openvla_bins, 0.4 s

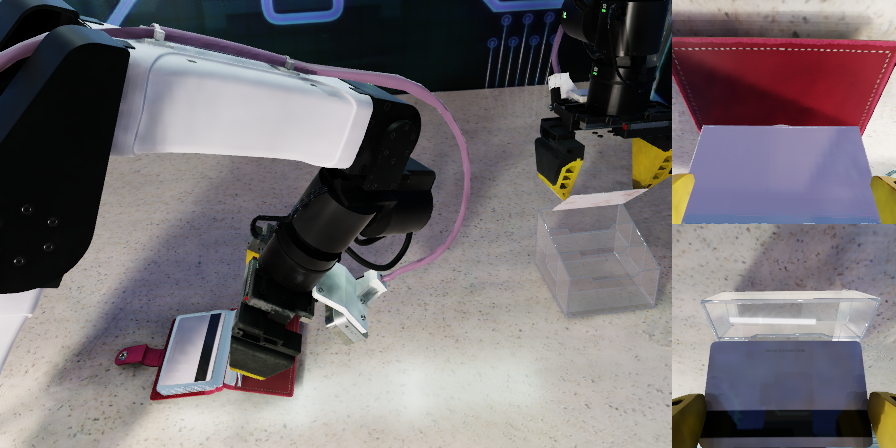R 290 -40 606, 6 88 46, 99 -10 7, 84. L -87 95 553, -51 65 57, -1 66 -75, 91. Camera 495, -4 -75 -66

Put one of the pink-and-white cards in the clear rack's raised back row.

128 129 128 128 128 128 216 128 128 128 128 128 128 234
